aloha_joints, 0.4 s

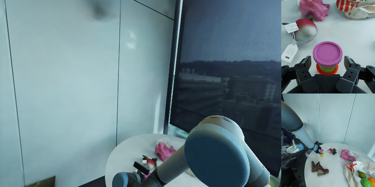R joints -148 -45 103 -149 -145 87, 557 263 80, 44 -69 -58, -84 -55 1, 70. Camera -4 537 707, 94 -31 -14, -31 -95 7
[-2.589, -0.793, 1.799, -2.608, -2.529, 1.524, 0.82]

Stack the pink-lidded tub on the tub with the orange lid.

[-2.530, -0.911, 1.770, -2.377, -2.527, 1.629, 1.00]
